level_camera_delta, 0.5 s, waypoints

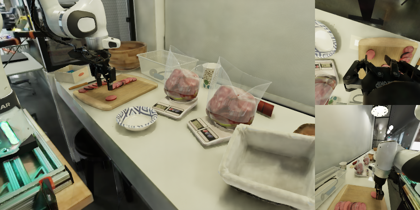R -241 339 824, -1 100 1, -79 -1 61, 69. Camera 416, -2 47 88, 100 3 0

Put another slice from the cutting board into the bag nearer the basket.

R521505497498504500499
